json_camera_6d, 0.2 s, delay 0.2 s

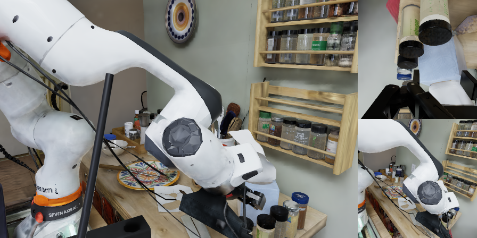R 168 205 660, 49 52 70, -73 -20 65, 60. Camera 542, 0 -96 -26
{"arm": {"position": [0.168, 0.205, 0.660], "rotation": [-0.480, 0.831, -0.281, -0.731, -0.201, 0.653], "gripper": 0.060}}

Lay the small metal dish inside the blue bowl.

{"arm": {"position": [0.125, 0.176, 0.725], "rotation": [-0.778, 0.598, -0.193, -0.433, -0.288, 0.854], "gripper": 0.060}}
